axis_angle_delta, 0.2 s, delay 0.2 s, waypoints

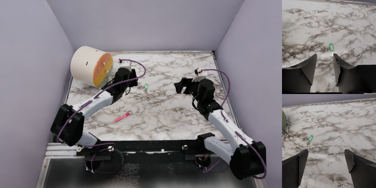R 325 -208 206, 92 28 -28, 22 -95 -24, 89. L 378 84 190, 86 -30 -41, -21 -94 26, 42. Camera -173 44 954, 50 -1 -87, -2 -100 0

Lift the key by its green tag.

right position: 0.0 0.0 0.0
left position: 3.0 -3.6 -3.1; rotation: 0.47 0.88 0.07 12.8; gripper: 4.2
